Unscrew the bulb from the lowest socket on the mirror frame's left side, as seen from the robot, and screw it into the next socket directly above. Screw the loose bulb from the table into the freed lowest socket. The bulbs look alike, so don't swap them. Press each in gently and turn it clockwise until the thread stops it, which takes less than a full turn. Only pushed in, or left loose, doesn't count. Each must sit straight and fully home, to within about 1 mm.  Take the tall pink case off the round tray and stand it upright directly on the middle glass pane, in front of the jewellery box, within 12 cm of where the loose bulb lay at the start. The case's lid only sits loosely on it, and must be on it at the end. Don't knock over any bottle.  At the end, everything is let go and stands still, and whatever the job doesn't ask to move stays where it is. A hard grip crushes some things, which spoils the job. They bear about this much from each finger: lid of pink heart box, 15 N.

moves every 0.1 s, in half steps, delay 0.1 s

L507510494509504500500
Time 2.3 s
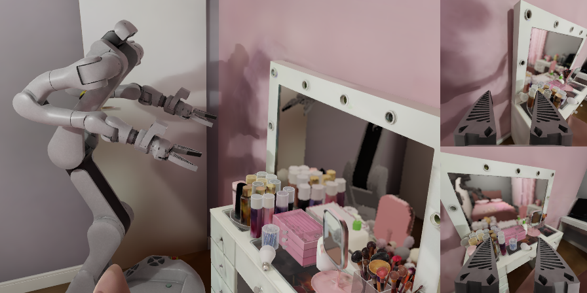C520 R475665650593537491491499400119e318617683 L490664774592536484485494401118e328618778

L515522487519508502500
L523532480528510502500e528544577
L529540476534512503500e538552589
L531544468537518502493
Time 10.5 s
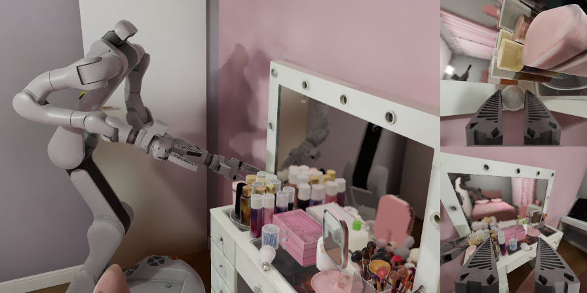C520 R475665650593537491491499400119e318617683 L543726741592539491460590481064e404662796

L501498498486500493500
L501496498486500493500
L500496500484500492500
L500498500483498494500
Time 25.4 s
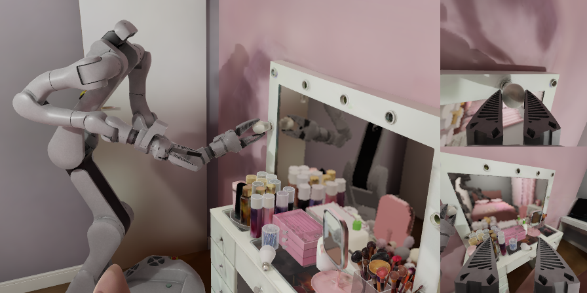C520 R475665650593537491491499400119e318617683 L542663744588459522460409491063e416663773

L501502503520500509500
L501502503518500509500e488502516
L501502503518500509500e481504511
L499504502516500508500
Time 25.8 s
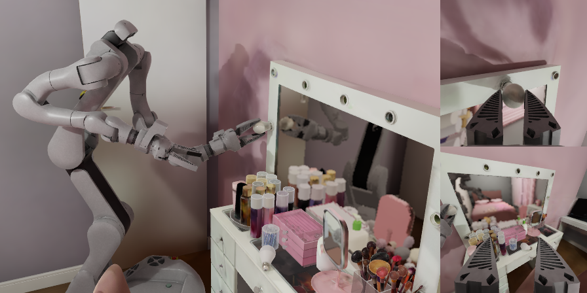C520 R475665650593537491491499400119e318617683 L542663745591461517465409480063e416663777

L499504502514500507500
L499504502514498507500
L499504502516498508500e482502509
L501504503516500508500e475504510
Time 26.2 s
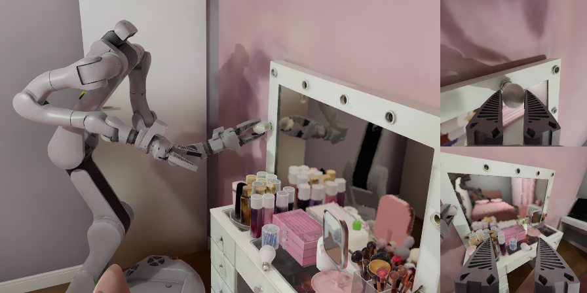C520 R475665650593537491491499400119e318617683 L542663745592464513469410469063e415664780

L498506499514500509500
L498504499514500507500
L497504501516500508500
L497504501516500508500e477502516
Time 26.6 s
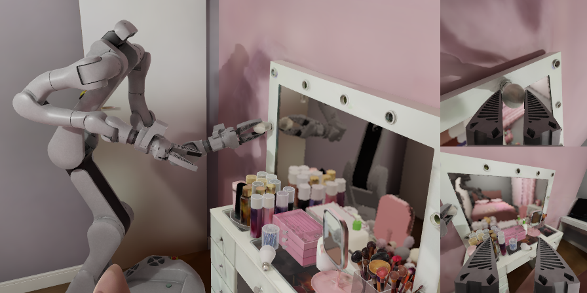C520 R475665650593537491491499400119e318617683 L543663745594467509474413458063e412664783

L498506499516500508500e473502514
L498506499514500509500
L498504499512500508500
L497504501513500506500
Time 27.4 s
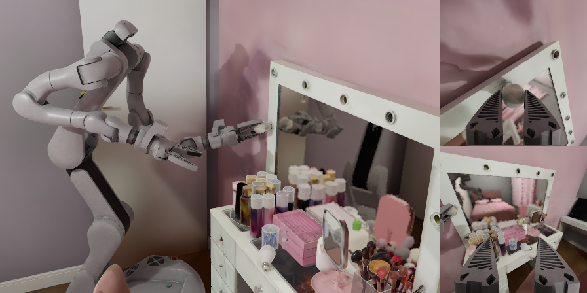C520 R475665650593537491491499400119e318617683 L543662745596472505479418447063e408664788

L498504499
L498504499
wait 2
L498504499504500502500
L498504499507500503500
L500504500509500504500
L500502500511502505500
L500504500514502507500
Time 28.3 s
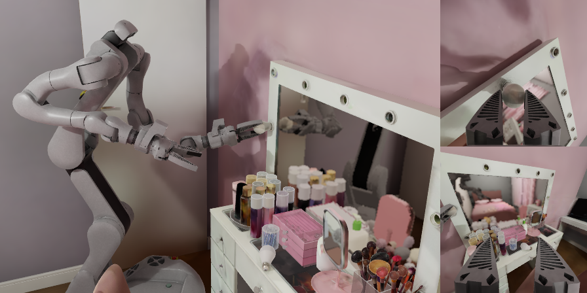C520 R475665650593537491491499400119e318617683 L543663745597474503481421442063e407663790

L498504499516500508500
L498504499516500508500
L500504500514500507500
L500504500514500507500
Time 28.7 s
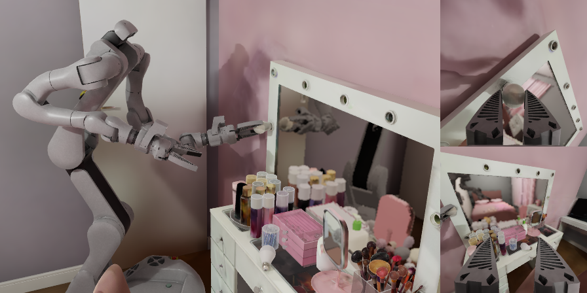C520 R475665650593537491491499400119e318617683 L543662745598479501484427433063e406663795

L498504499516500508500
L498504499516500508500
L500504500516500508500
L500504500514502507500
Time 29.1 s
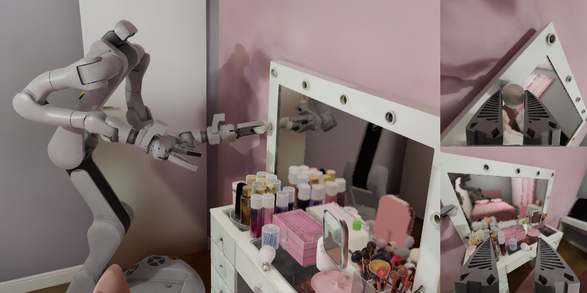C520 R475665650593537491491499400119e318617683 L543662745599483499488435425063e404662798

L498504499514502507500
L498504499516500508500e488496512
L498504499516500508500e489496510
L498504499514500507500
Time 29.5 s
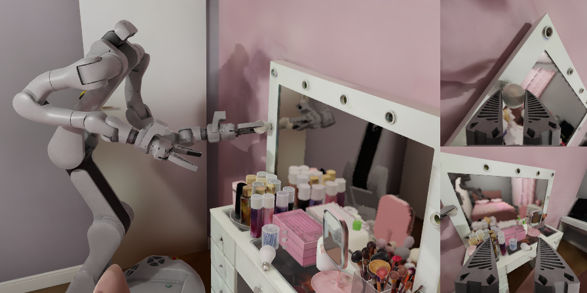C520 R475665650593537491491499400119e318617683 L543662745599488497491442419063e403660802

L498504499513500506500
L500504500513500506500
L500502500514500507500
L498502499514500507500
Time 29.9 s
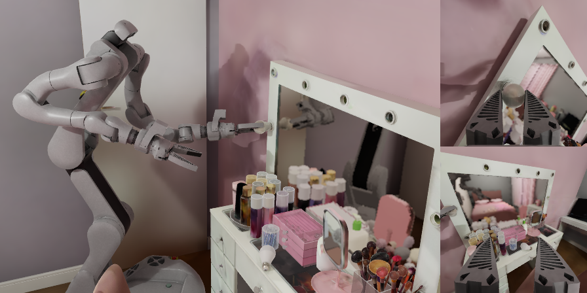C520 R475665650593537491491499400119e318617683 L543662745600493496493450414063e403659804

L498502499514500507500
L500502500513500506500
L500502500514502504500
L500502500514502504500
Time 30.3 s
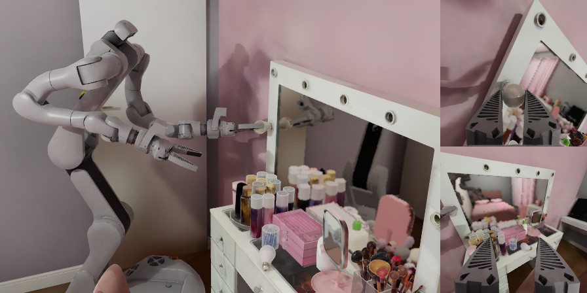C520 R475665650593537491491499400119e318617683 L543662745600497495495458410063e403658807

L498502499513500506500
L498500499513500506500
L500500500514500504500
L501500498514500504500e491502496
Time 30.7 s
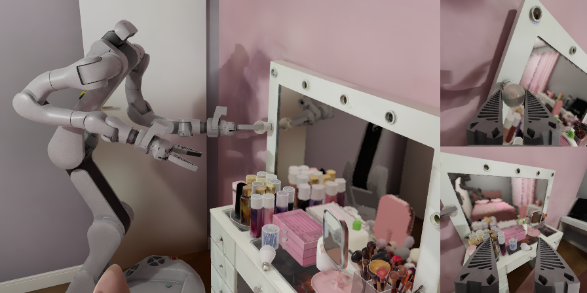C520 R475665650593537491491499400119e318617683 L542662745600501495496466406062e403657809

L501500498513500506500e488504492
L501500498513500506500
L500500500513500506500
L500500500513500506500
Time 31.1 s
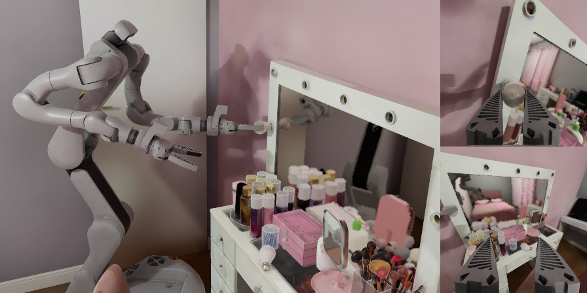C520 R475665650593537491491499400119e318617683 L542662745600506496497474403062e402658808

L503500499514500504500e492504494
L503498499514500504500e490506489
L502500501513500506500
L502498501513502506500
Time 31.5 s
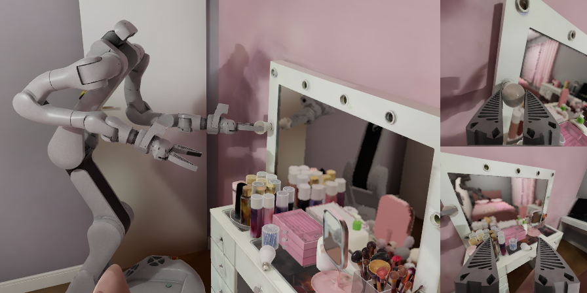C520 R475665650593537491491499400119e318617683 L542662745599510497498483402062e402658808

L502498501514500504500
L502498501514500504500e495506487
L502498501514500504500e491508482
L502500501511500505500
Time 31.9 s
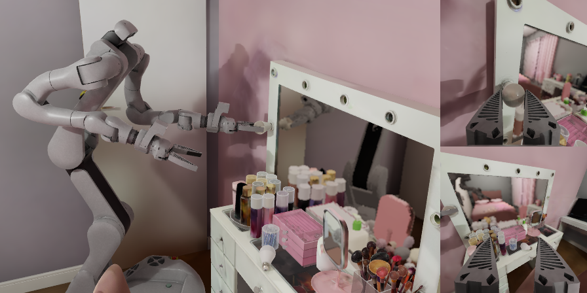C520 R475665650593537491491499400119e318617683 L542662745599514497498492400062e402658807

L502500501511500505500
L503498499507500503500
Le497504492
Le494504493
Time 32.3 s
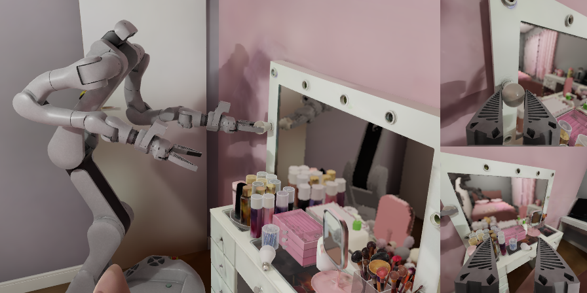C520 R475665650593537491491499400119e318617683 L542662745599516498499496400062e402659806

hold
hold
L502498501504502500490
L500498500505502503490
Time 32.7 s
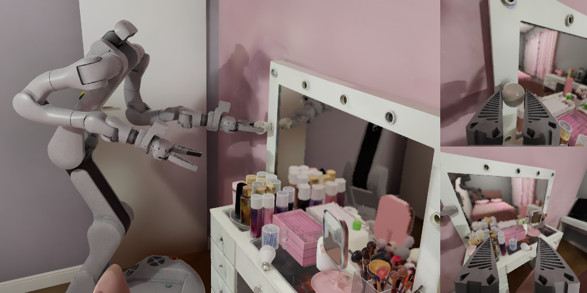C520 R475665650593537491491499400119e318617683 L542662745599517498499497400062e402659805

L500498500507502503490
L500498500509502504490
L500498500509500504490e497506483
L501498498509500504490e497508479
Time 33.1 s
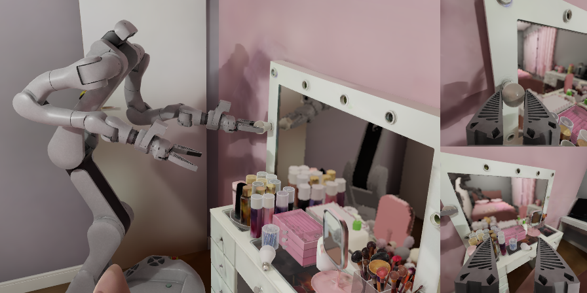C520 R475665650593537491491499400119e318617683 L542662745598519498498502400062e403659805

L501498498509500504490
L501498498509500504490
L503498499512500503490
L500500500500500500490
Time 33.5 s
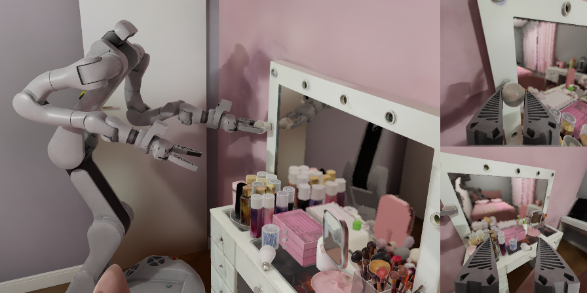C520 R475665650593537491491499400119e318617683 L542662745597523500498509400062e403660803

L500500500500500500490
hold
hold
hold
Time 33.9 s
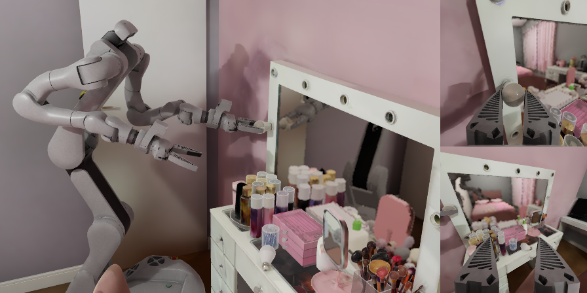C520 R475665650593537491491499400119e318617683 L542662745597523500498509400061e404660802

L500500500504500502490
L500500500505498504490
L500498500506498505490
L500500500500500500490
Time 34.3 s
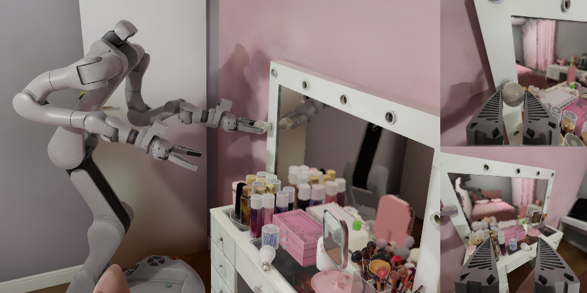C520 R475665650593537491491499400119e318617683 L542662745597525501498511401061e404660802

L500500500500500500490
hold
L503500499
hold
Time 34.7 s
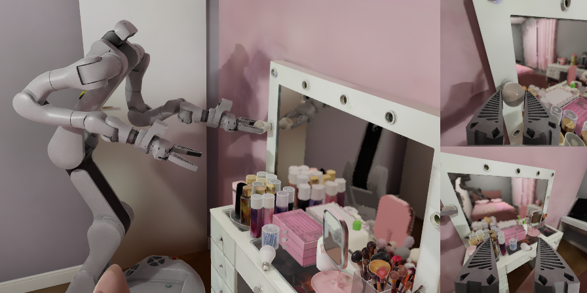C520 R475665650593537491491499400119e318617683 L542662745597525501498511401061e405661801

hold
L501500498502500501490
L501498498505498503490
L501498498506498505490
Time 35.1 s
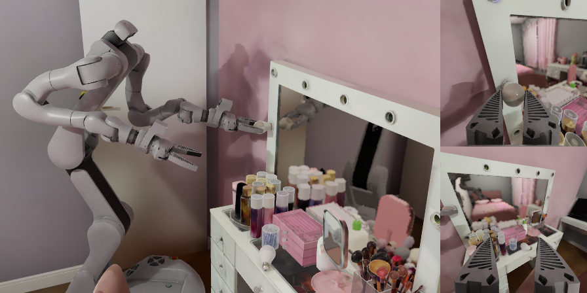C520 R475665650593537491491499400119e318617683 L542662745597525502499512401061e405661800

L501498498508498506490e503510470
L501498498509500504490e501508470
L501500498509500504490
L501500498509500504490
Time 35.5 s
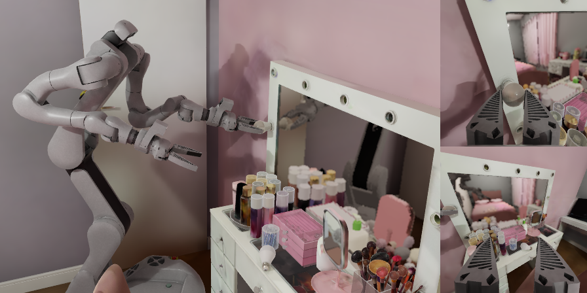C520 R475665650593537491491499400119e318617683 L542662745596529504499518402061e406662796

L500500500500500500490
L500500500500500500490
hold
L503500499
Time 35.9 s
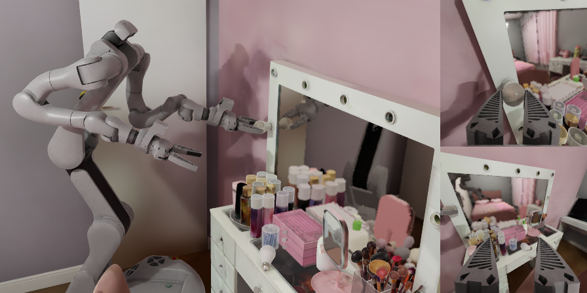C520 R475665650593537491491499400119e318617683 L542662745596529505499519402061e407662795

hold
hold
L501500498
L501500498503500504490
L501498498506500505490
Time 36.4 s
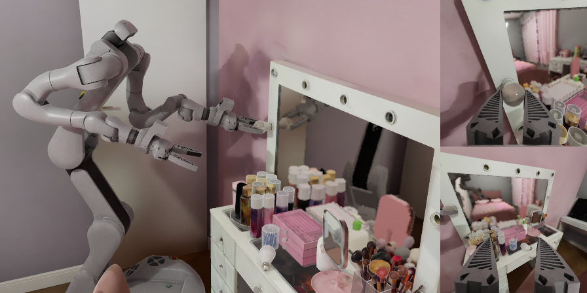C520 R475665650593537491491499400119e318617683 L542662745595530505499520402061e408662794

L501498498506498505490
L501498498507498503490e505504476
L501498498507500503490e504504478
hold
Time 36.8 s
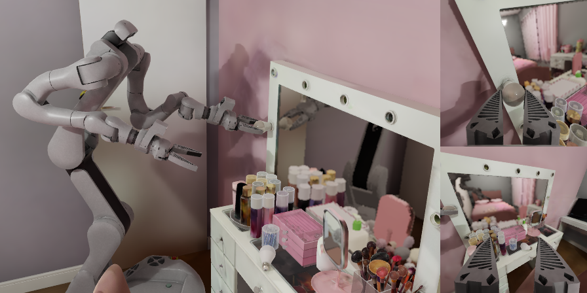C520 R475665650593537491491499400119e318617683 L542662744594533507499525403061e410663792

hold
hold
hold
L501500498501500498514
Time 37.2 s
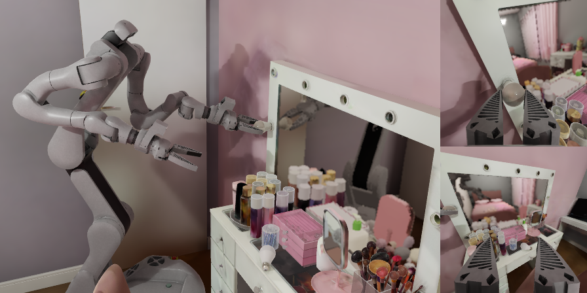C520 R475665650593537491491499400119e318617683 L542662744594533507499525403061e410663791

L501500498501500498512
L501500498500500500509
L500500496
L500500496
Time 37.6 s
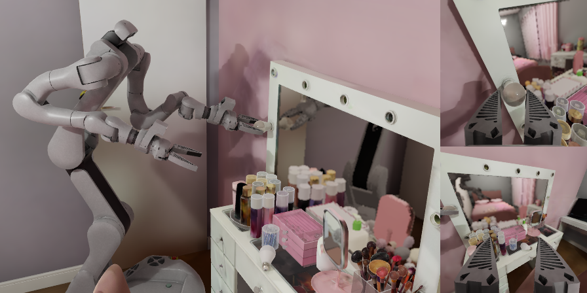C520 R475665650593537491491499400119e318617683 L542662745594533508499526403070e410663791

L500498496
L499498493497504492500
L497498492492506485500
L495508496481506484500
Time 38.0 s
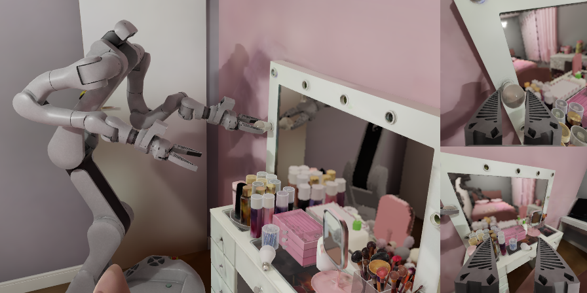C520 R475665650593537491491499400119e318617683 L542661743596528505498522403070e407663793

L496508500469502485500
L496510500464500487500
L496510500464500487500
L496508500464500487500
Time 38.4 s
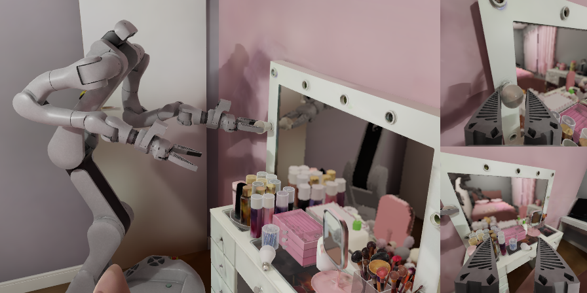C520 R475665650593537491491499400119e318617683 L542661744599517499499500400070e397662798

L496508500463500485500
L497506501463500485500
L497508501462500487500e466502479
L499506502464500487500e471504473
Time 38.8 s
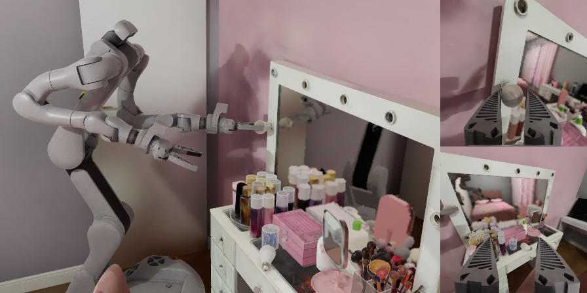C520 R475665650593537491491499400119e318617683 L542661744600505496497474403071e391662796

L499506502462500487500
L501504503463500485500
L505504504463500485500
L506502505465500486500
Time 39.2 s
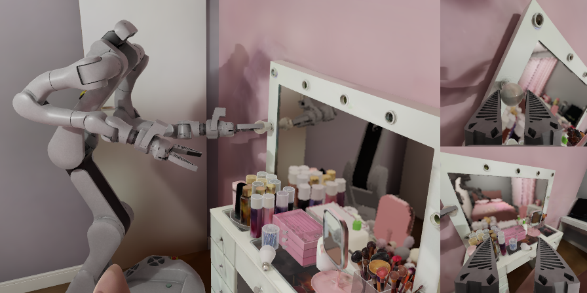C520 R475665650593537491491499400119e318617683 L542663744600494495492450414071e388662791

L509496509465498486500
L507496508472498489500
L506496505478500490500
L504498502489500495500
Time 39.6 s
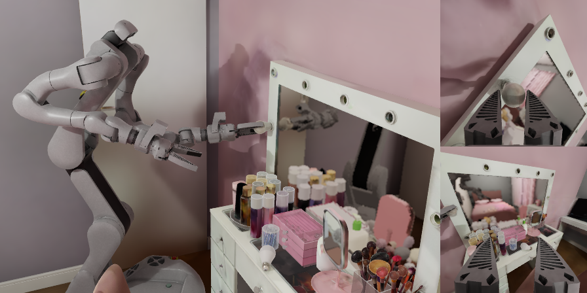C520 R475665650593537491491499400119e318617683 L543663745599485497488435425071e390663787

hold
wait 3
L501498498
L500498496
L499498497500500500495
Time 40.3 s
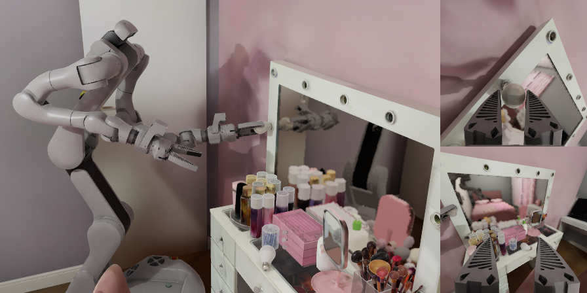C520 R475665650593537491491499400119e318617683 L543663745599484498488434426071e391664786

L500500500500500500495
L500500500500500500489
L500500500500500500489
L500498500500500500489
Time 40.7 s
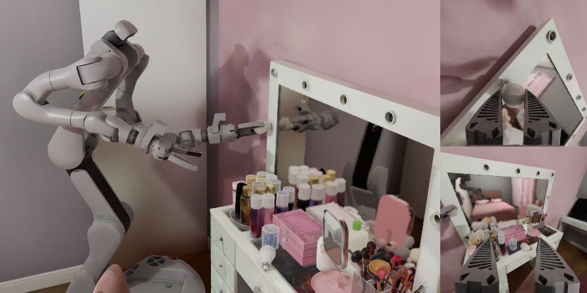C520 R475665650593537491491499400119e318617683 L543663745599484498488434426064e391664786

L500498500500500500489
L500498500500500500495
L500500500500500500495
L500500500500500500495
